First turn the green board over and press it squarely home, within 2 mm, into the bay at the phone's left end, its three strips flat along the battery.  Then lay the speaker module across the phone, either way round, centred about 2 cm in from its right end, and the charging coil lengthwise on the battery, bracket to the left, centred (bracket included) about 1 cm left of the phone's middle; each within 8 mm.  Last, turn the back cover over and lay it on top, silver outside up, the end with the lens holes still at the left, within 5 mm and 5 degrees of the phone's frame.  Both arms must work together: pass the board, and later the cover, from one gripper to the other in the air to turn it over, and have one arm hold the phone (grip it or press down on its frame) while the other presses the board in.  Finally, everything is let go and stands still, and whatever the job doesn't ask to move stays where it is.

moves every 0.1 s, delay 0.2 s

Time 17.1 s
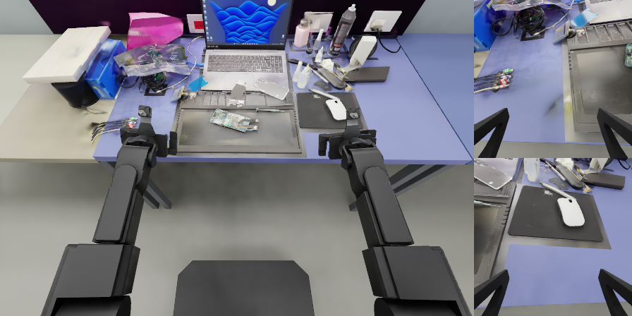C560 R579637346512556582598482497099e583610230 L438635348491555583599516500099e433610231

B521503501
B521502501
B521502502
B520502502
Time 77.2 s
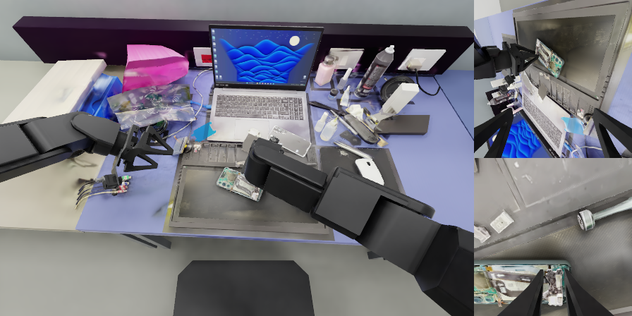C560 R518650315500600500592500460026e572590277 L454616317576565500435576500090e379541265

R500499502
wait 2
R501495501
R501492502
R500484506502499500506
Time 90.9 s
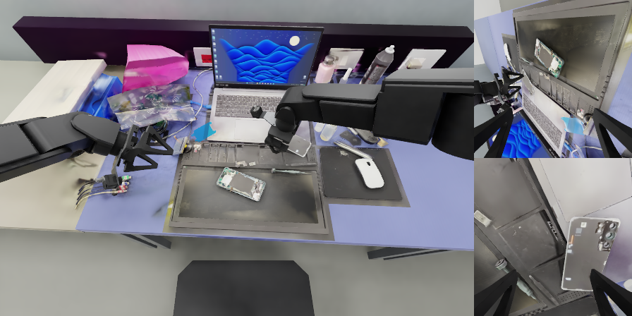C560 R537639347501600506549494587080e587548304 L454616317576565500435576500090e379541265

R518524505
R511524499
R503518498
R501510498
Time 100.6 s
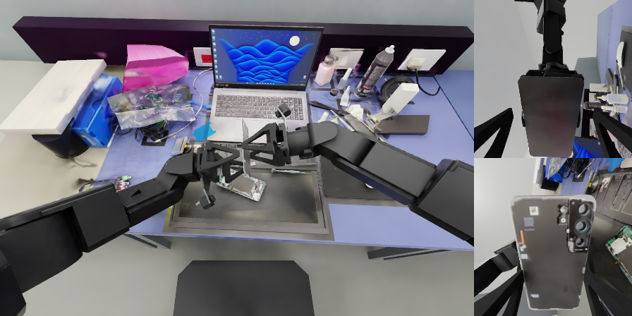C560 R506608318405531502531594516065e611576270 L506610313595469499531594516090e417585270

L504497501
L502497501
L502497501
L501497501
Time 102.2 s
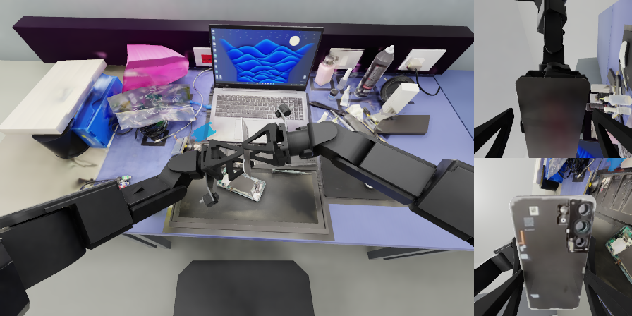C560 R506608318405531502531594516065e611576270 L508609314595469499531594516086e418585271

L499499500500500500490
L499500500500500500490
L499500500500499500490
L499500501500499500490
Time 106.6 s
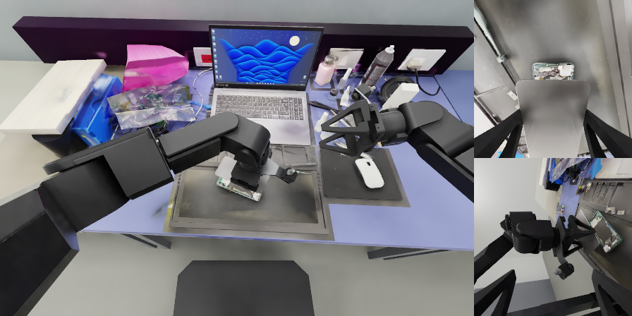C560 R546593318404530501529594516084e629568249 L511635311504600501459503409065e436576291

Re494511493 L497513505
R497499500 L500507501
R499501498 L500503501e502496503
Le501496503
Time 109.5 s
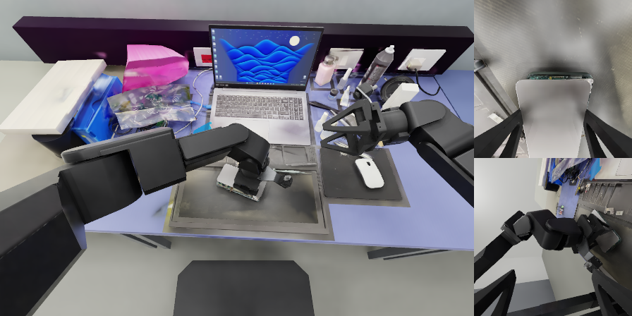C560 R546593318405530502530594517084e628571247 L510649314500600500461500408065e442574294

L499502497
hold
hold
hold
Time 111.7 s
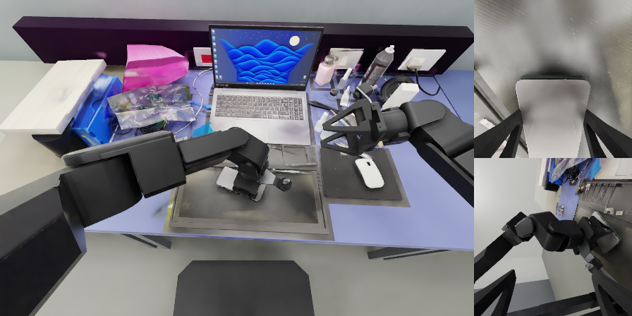C560 R546593318405530502530594517084e628571247 L510650312500600500461500408065e442575293

L500499500500500500511
hold
hold
hold
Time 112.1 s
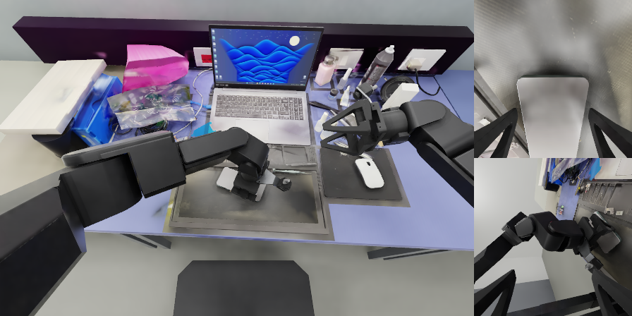C560 R546593318405530502530594517084e628571247 L510650312500600500461500408079e442575293

L500496500
L501492500
L499485500
L498478502
L487475504
L479471509
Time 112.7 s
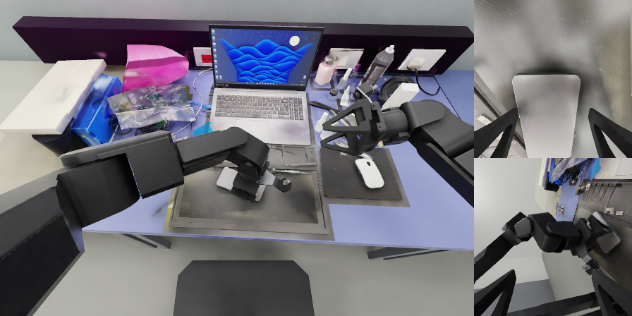C560 R546593318405530502530594517084e628571247 L509648310498600498460498408079e440575293

L464471512
L456472511e456473501
L452473511e454469500
L450472511
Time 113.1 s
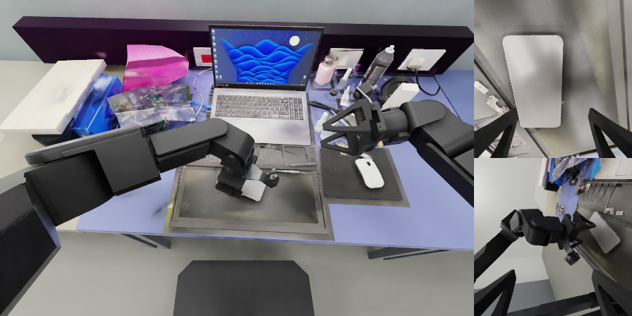C560 R546593318405530502530594517084e628571247 L498640311499600497461497408079e429571292

L453475506
L454476505
L457475508
L460473511503499498500
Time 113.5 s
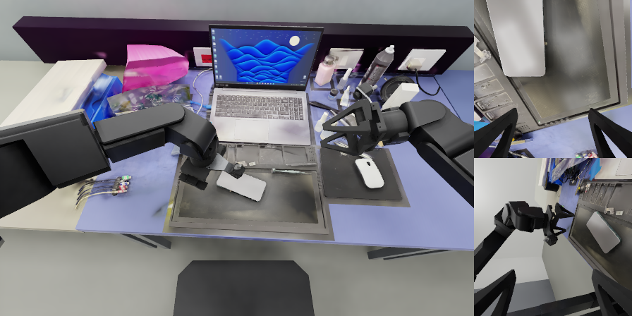C560 R546593318405530502530594517084e628571247 L477633313498600498460497408079e411561290

L472479510
L481485508e486483496
L494490507e495489501
L499492506
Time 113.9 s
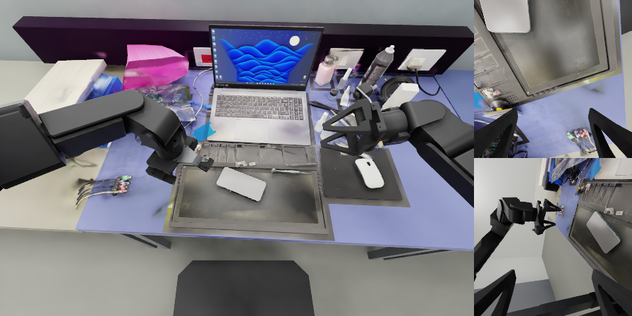C560 R546593318405530502530594517084e628571247 L462626314500600498461498408079e399553285

L500496502
L500497502
L501497502
L500498502
L501498502
L500498501
L501498501
hold
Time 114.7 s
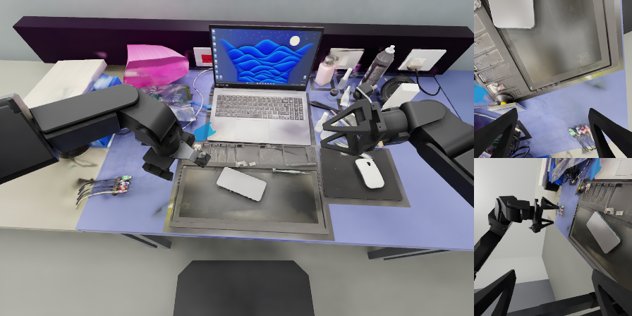C560 R546593318405530502530594517084e628571247 L461624316500600500461500408079e398551285

hold
hold
hold
hold
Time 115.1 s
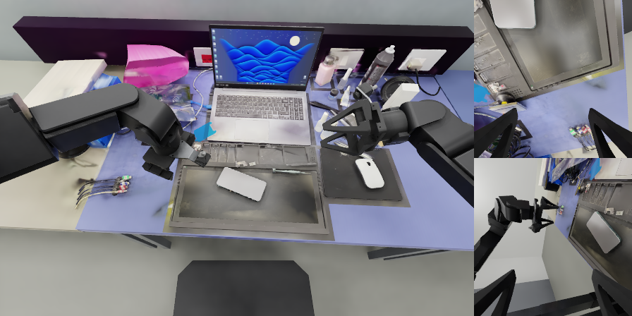C560 R546593318405530502530594517084e628571247 L461624316500600500461500408079e398551285

hold
hold
hold
hold
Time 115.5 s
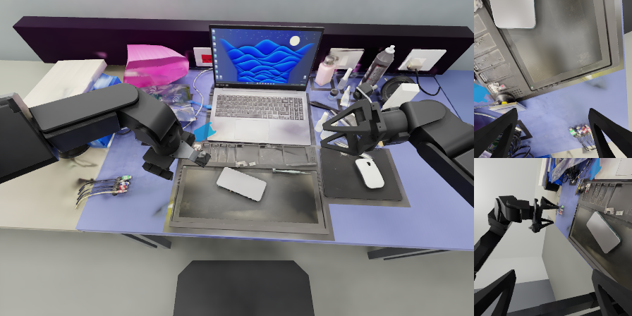C560 R546593318405530502530594517084e628571247 L461624316500600500461500408079e398551285

hold
hold
hold
hold
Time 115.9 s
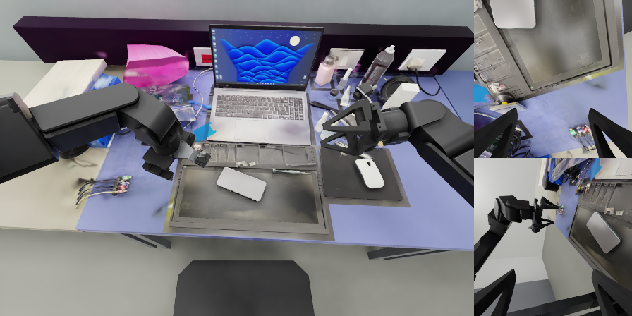C560 R546593318405530502530594517084e628571247 L461624316500600500461500408079e398551285

done
